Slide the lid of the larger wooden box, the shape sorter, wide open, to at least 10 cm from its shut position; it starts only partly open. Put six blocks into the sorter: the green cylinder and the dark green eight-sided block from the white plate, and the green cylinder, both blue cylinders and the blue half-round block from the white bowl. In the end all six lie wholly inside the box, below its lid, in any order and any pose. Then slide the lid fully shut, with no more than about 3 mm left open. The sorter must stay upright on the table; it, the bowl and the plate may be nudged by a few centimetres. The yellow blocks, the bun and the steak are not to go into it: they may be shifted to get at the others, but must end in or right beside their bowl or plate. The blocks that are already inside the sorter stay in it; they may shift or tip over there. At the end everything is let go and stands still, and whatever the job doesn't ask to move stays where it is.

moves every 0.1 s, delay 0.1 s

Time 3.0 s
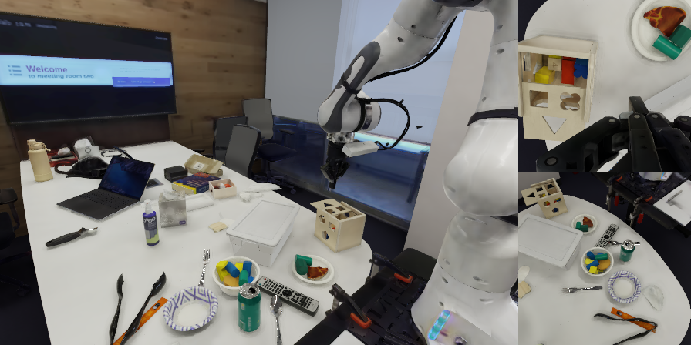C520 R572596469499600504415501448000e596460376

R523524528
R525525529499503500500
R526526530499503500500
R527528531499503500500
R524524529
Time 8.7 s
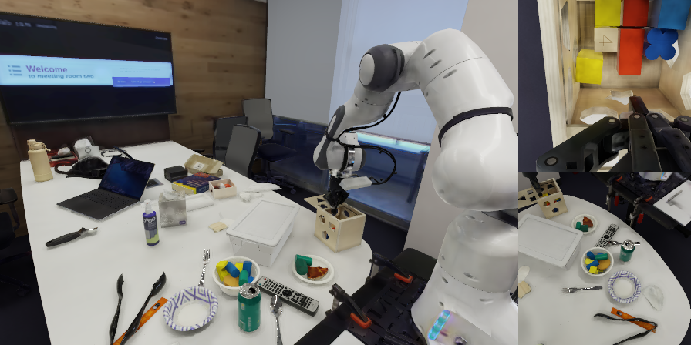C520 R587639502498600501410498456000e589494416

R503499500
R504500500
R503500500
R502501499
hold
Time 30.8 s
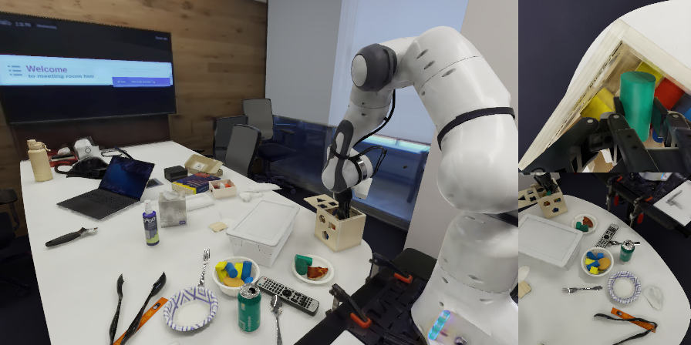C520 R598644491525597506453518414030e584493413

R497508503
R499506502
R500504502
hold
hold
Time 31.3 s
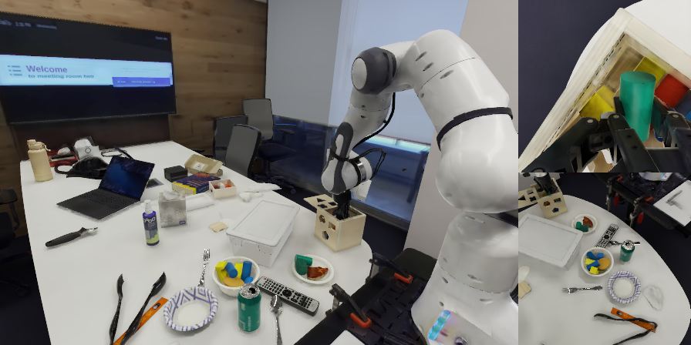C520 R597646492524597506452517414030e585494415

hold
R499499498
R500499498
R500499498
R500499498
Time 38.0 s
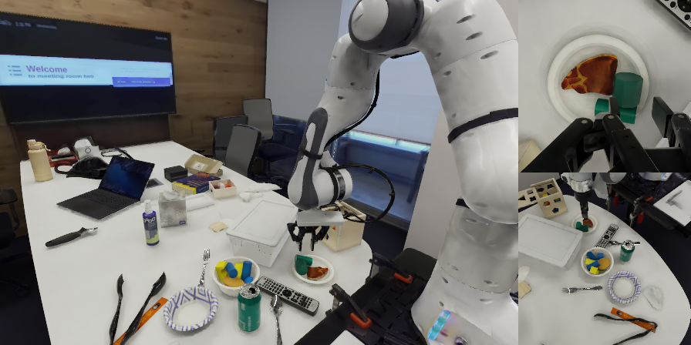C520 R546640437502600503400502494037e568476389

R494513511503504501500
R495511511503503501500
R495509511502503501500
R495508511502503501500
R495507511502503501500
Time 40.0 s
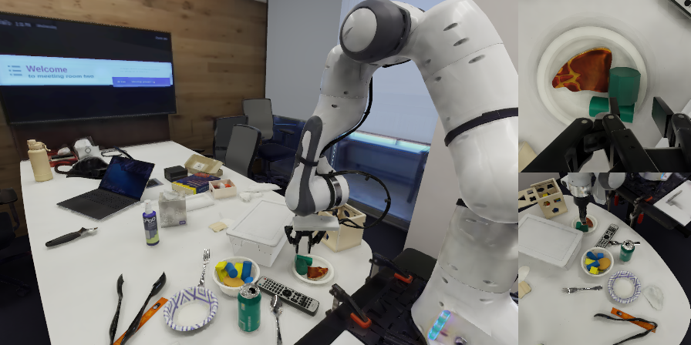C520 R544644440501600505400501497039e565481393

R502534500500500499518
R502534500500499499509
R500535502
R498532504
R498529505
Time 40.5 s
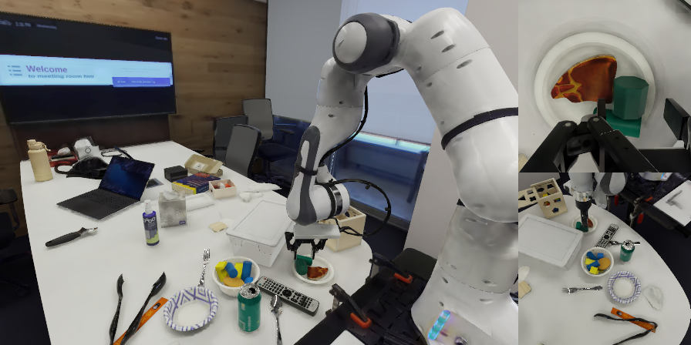C520 R546651439501600505400501497058e563486397

R498526506
R498523505
R498521504
R498519504
R499518503
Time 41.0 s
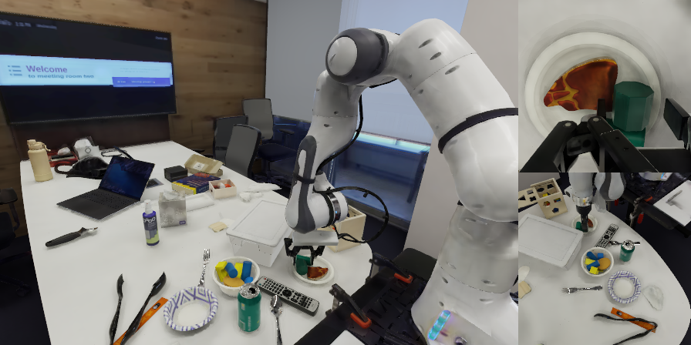C520 R545657439501600505400502497058e561491400

R499518503
R499516503
R499514503
R499511503
R499510503
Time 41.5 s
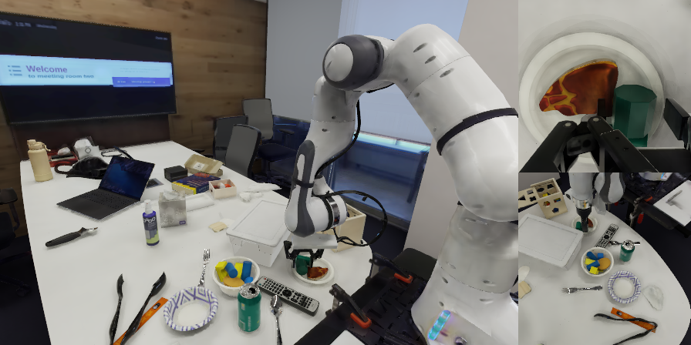C520 R545660440501600505400502497058e561494402

R500509502
R500508502
R500508502
R500506501
R500503501
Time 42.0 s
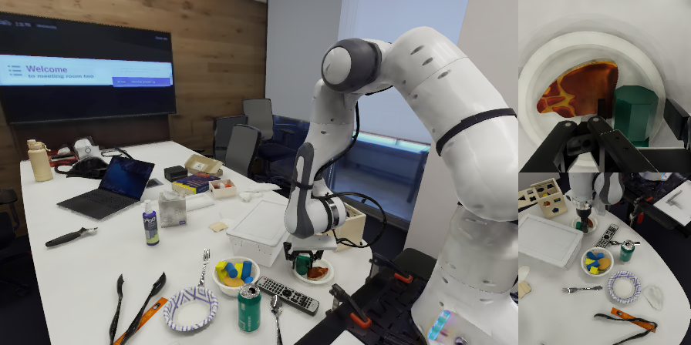C520 R545661440501600505400502497058e560495403

hold
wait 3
R501498500
R501498500
R501498500
hold
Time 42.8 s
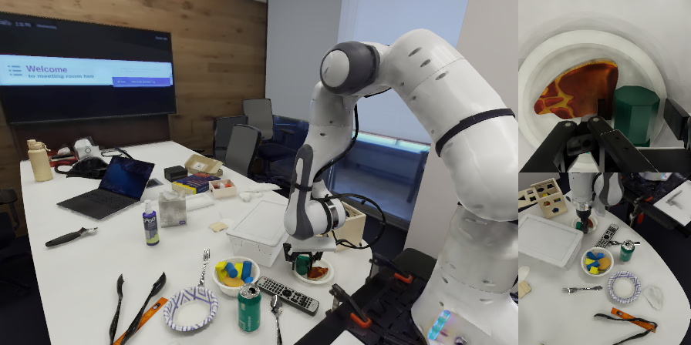C520 R545662440501600505400502497058e560497403

R500498499
R500498499
R500498499500500500460
R500498499500501500460
R500498499500501500460
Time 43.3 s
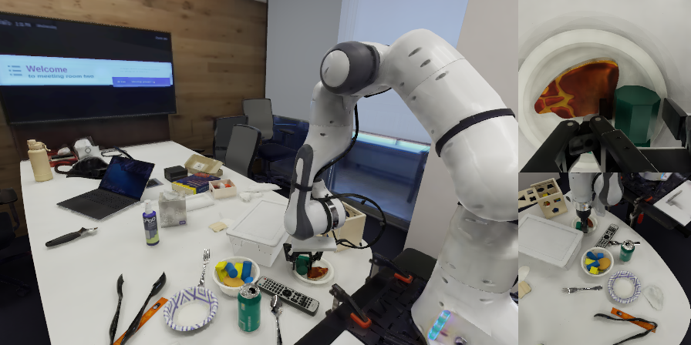C520 R545662440501600505400502496050e560496403

R500499499500501500460
R501499498500501500461
R501499498500501500461
R501499498500501500461
hold
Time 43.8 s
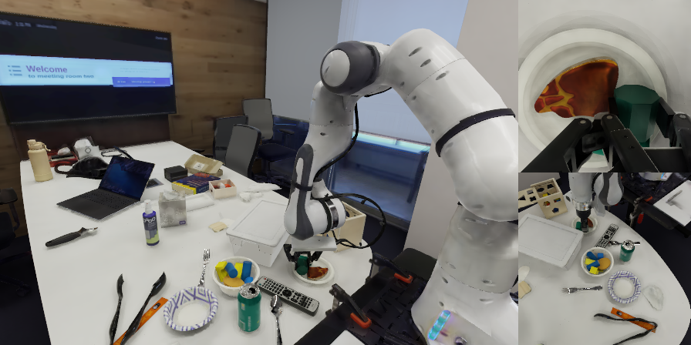C520 R545662440501600505400501496039e560496403

hold
hold
hold
hold
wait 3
R499478500
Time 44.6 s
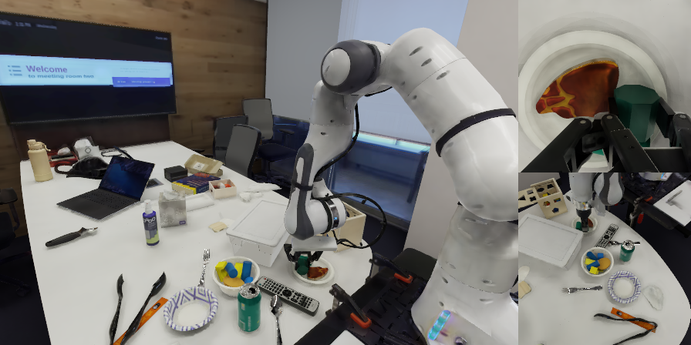C520 R545662440501600505400501497039e561495403

R500455500
R501437501
R504427499
R509428500
R512433500498499498490
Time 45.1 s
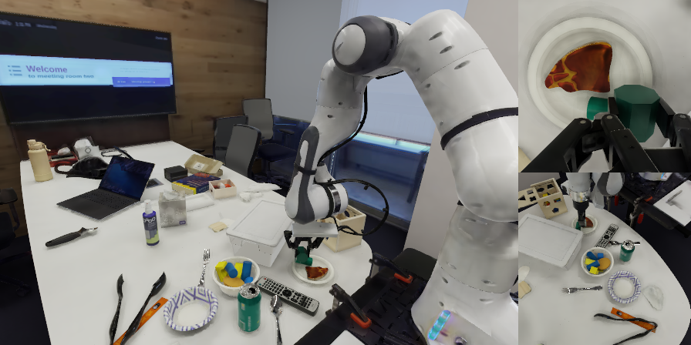C520 R544647443500600507400500498039e565484397

R522437507497499498490
R530438515498498498490
R536449522497493500490
R538459525496488501490
R538470525496484503490
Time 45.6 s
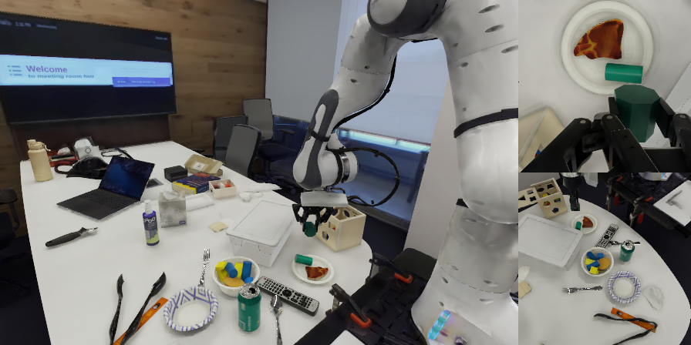C520 R552626448499600506400499499039e576469385

R539480527496483503490
R537488529495483504490
R534492532495484504490
R521495525496488504490
R520499527496489504490
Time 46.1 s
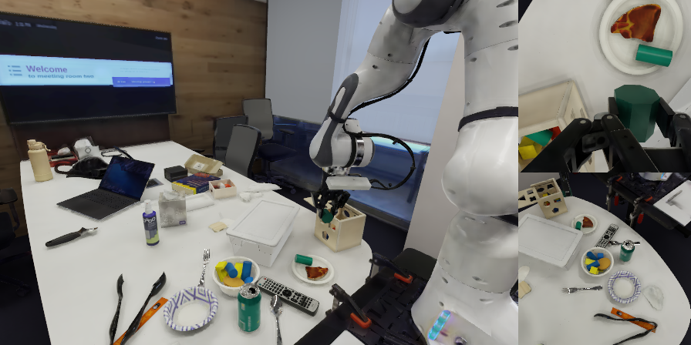C520 R567619458494600502402495483039e589466386

R520502529496488504490
R525505534496487504490
R521507529497490503490
R523509531496490503490
R524510532496489503490
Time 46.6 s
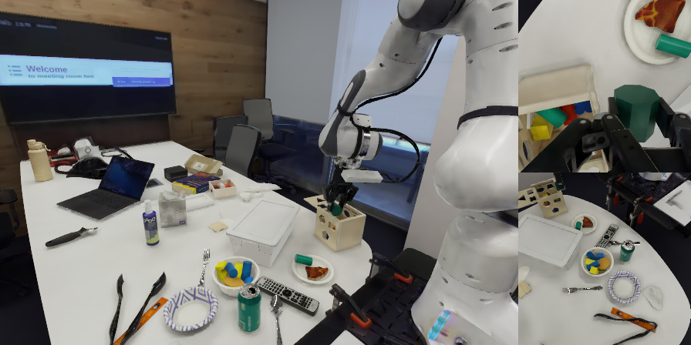C520 R577617467490599500404490473039e594467390

R524510534496489504490
R521509531497490503490
R519510528497491503490
R514509525497492503490
R511509522497492503490
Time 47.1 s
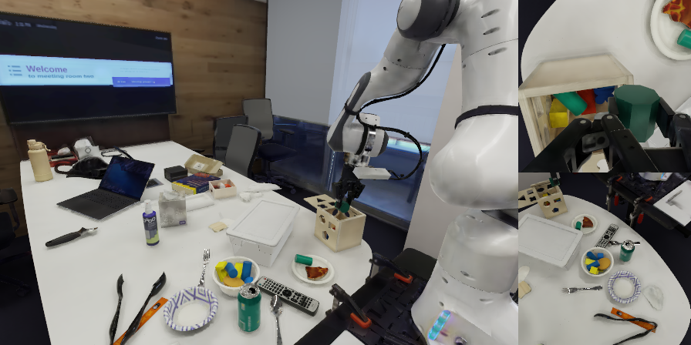C520 R586618475487599497407487465039e598470395

R510508520497493503490
R509508518497494503490
R507507516497495502490
R506507515497495502490
R505507514498495502490
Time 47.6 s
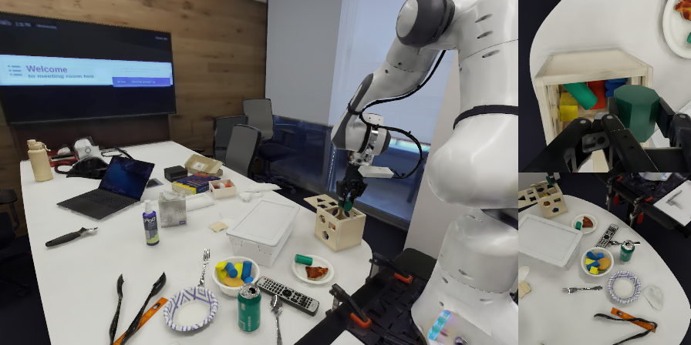C520 R591619480486599495409485462039e600472399

R506507513498494502490
R506507512498495502490
R504506510498496502490
R502506509498496501490
R500506507498496501490
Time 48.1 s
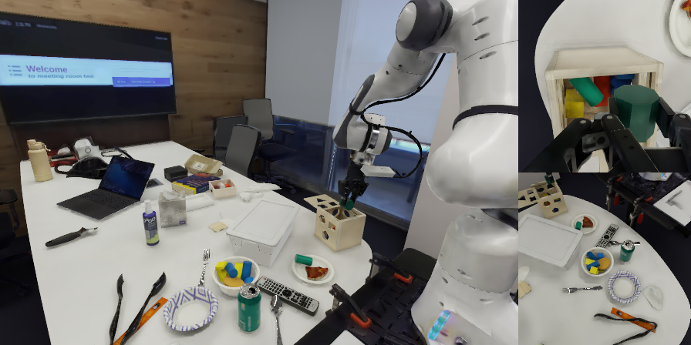C520 R593619482485599494410484460039e601474400

R499505506498497501490
R499505506498497501490
R499505506498497501490
R500505506498497501490
R501505504
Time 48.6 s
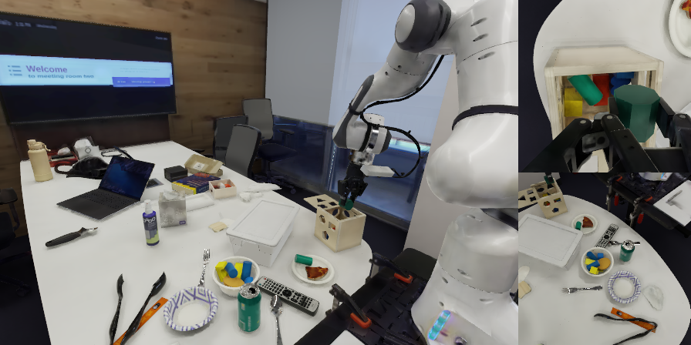C520 R592619483484598493411483458039e601475401

R501503502
hold
hold
R500498499
R500498499
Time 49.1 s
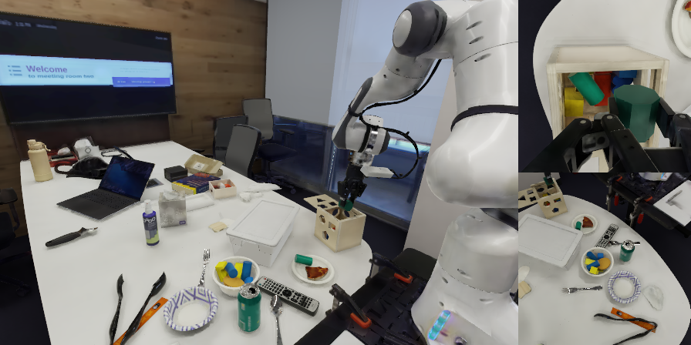C520 R593621484484598491412482457039e601477403

R500498499
R500498499
R500498499
R500498499
R500498499
R500498499
R499513499
R499528499
R499539499
R500540501
R501540504
R501536507
R501531508
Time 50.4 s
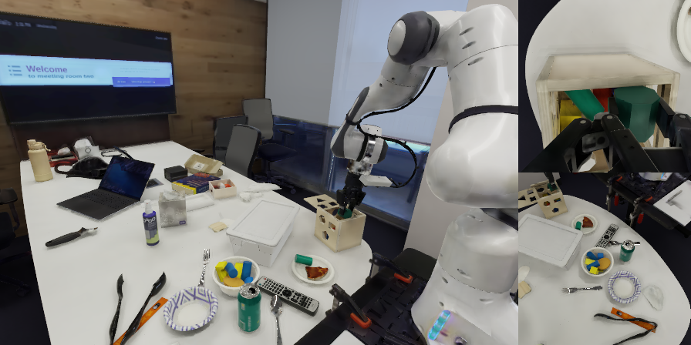C520 R592630482484598489412481458039e601481407

R501528508
R500524508503500499490
R500521508503500499490
R500519508
R500518508
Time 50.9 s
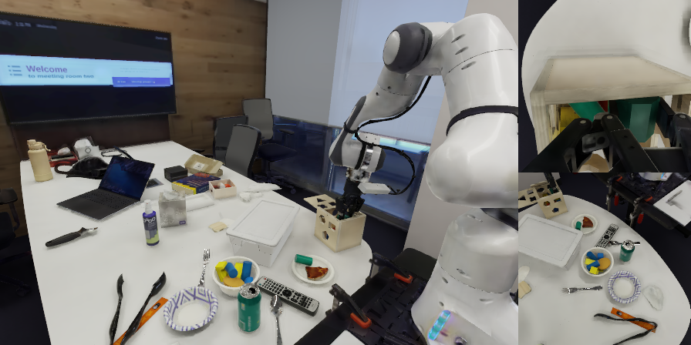C520 R592637482484598490411481457039e601485411

R501518507
R501518507
R501515507
R500512507
R500510507
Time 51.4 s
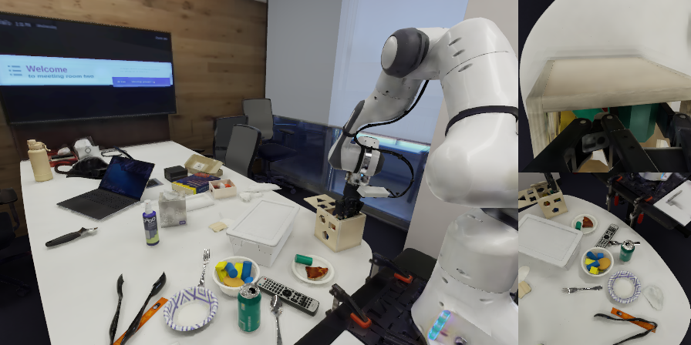C520 R592640482484598490411481457039e601487413

R500508507
R500508506
R501508506
R501508504
R501506503
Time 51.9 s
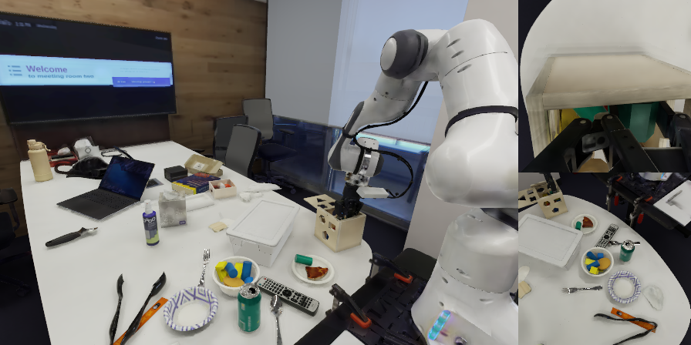C520 R592641483484598491411482457039e601488413

R500503502
hold
hold
R500498500
hold
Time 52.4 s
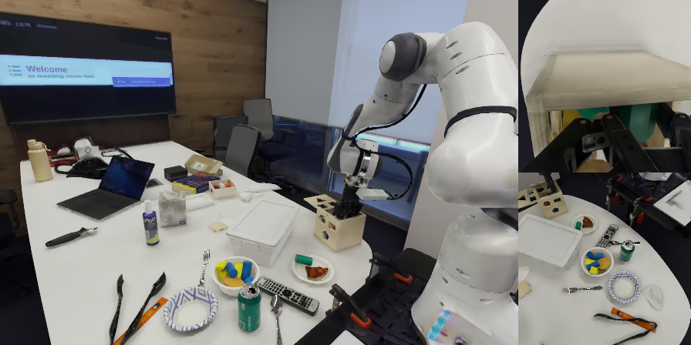C520 R592643484484598492411483457039e601489414

R500499499
R500499498
R500499498
R500499498
R500499498
R500499498
R500499498500500500514
R500499498500500500508
R500499498500500500508
R500499498
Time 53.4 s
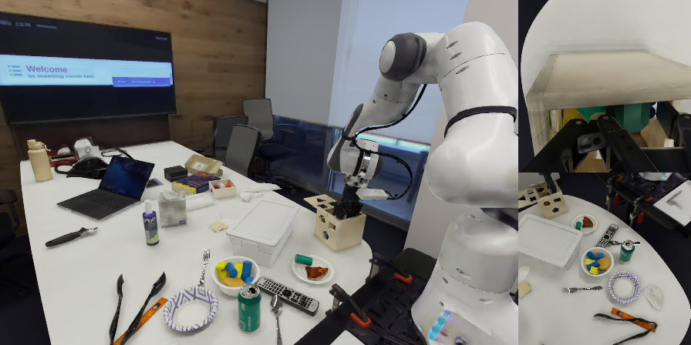C520 R592643484484598492411483457046e601489414

R500499498
hold
hold
hold
hold
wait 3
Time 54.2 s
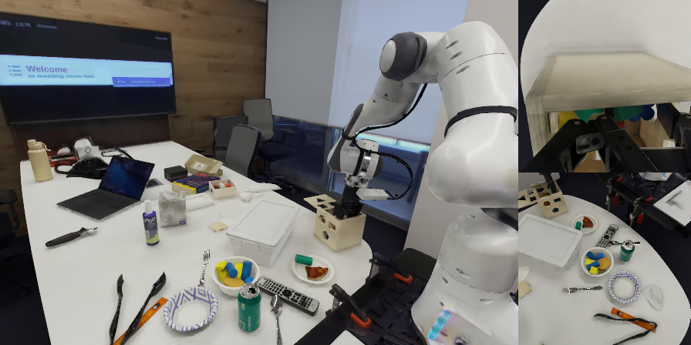C520 R592643484484598492411482457047e601489414

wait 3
R501476502
R502452503
R502443501
R502442496
R499453490497501499500
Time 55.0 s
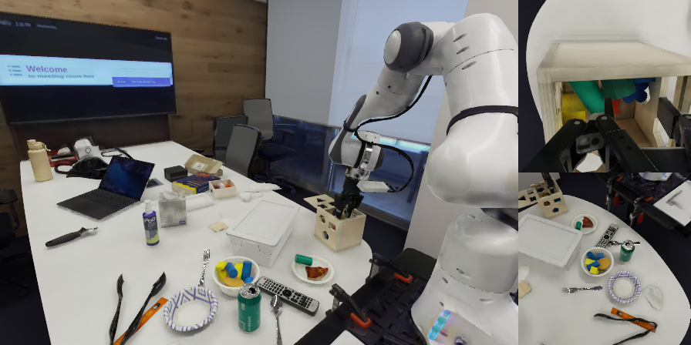C520 R592633486483598495412482456047e601484410

R495464485496501498500
R485477480496506496500
R477485477497511493500
R468493474497514492500
R464497473498515491500
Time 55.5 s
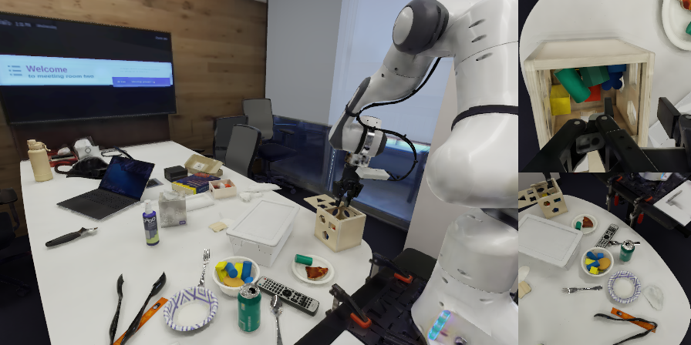C520 R586621482482598494410482461047e600475402

R462499474499516490500
R473500480500513491500
R474500481500513491500
R474499481501514492500
R470499480501515491500
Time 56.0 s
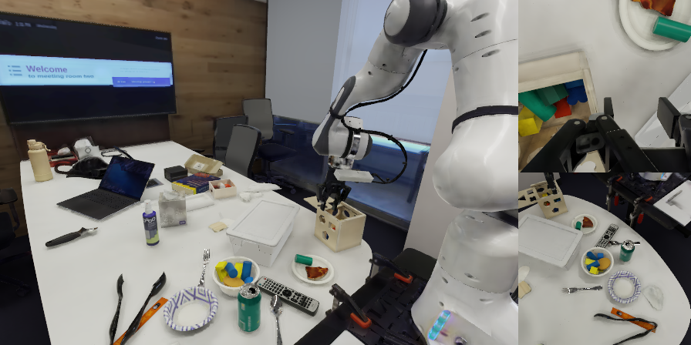C520 R571621474488599496404487476047e591472397

R475499483501512492500
R472499483501513492500
R471499483501514492500
R468499482501515492500
R474499485501513493500
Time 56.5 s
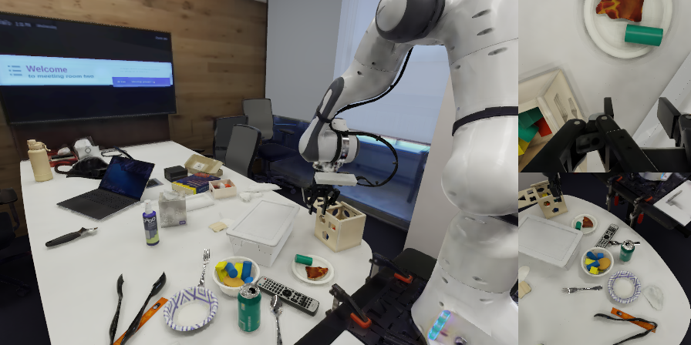C520 R558621466494600497401494491047e584471392

R472499485501513493500
R471499485502514492500
R467500483502515491500
R473500486502512492500
R471501485501513492500
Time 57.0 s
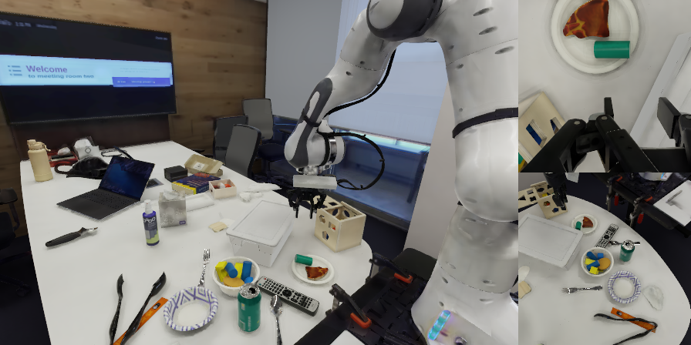C520 R545621459499600498400499507047e576471387

R472502485501514492500
R469502484501515491500
R474503488500513491500
R471504488500513491500
R469504490501514490500
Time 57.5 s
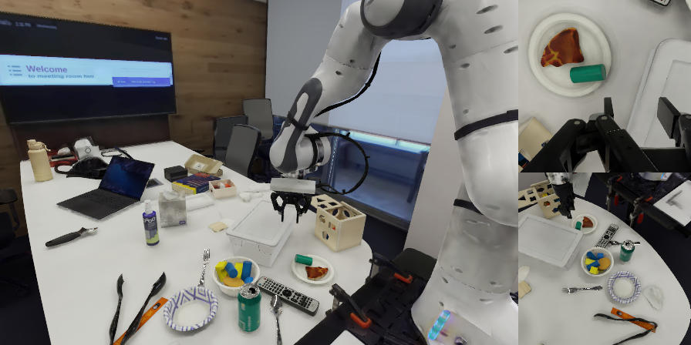C520 R532621450503600499402503521047e569471382

R465505490501515489500
R471505494501512490500
R469505493501513490500
R469506493502515489500
R465506491502517488500
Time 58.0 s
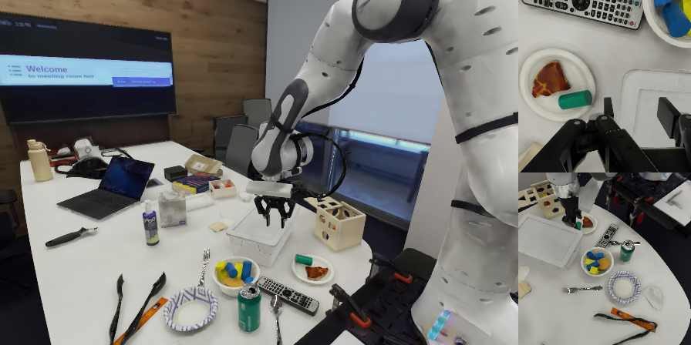C520 R519621442508600497407508536047e563473378

R473505496502513490500
R471508496503514489500
R471511496503516488500
R470516495503513489500
R469520496503509491500
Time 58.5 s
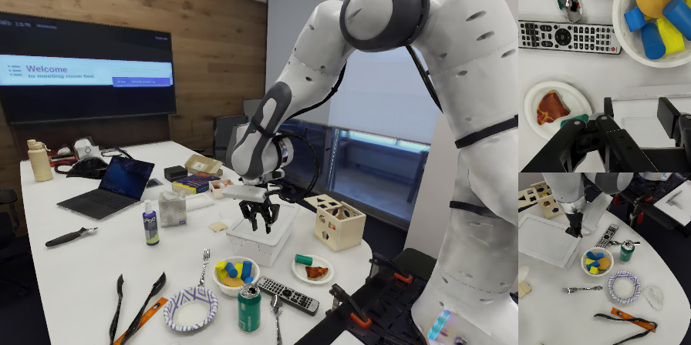C520 R507622436514599495415515551047e556476375

R473522497502505493500
R478521499502504494500
R484516501501503495500
R487514501501503495500
R488512501501503496500
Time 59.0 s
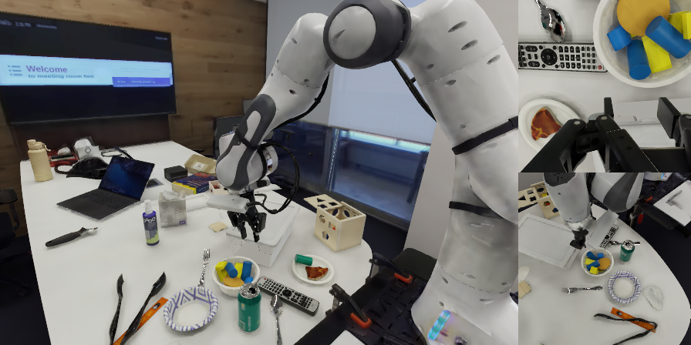C520 R499628433517598496417517554047e549482374

R489512500500503496500
R489512499500503496500
R490512499500503496500
R490512499501503496500
R490512499501503496500
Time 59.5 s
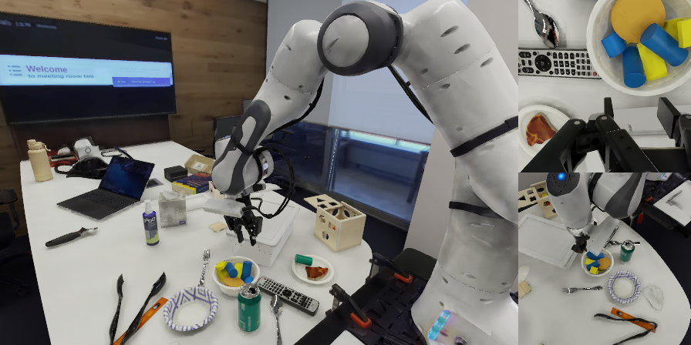C520 R497631432518598496417517554047e547485375

R492509500501503497500
R493507501501503497500
R495505502501503497500
R495504503501503497500
R495504503501503497500
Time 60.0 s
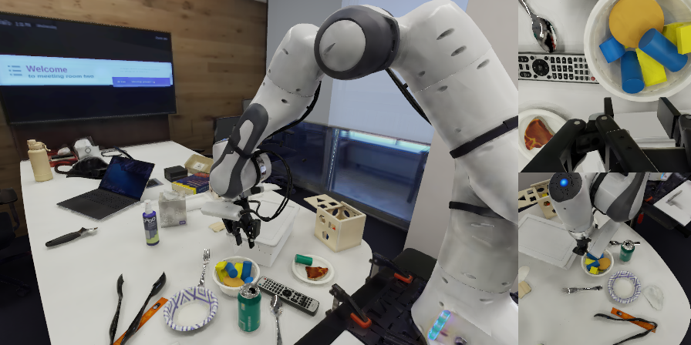C520 R496633431518598496418518554047e545486375

R496504503501503497500
R497504502501502497500
R498503502500501497500
R500502502
R501500503
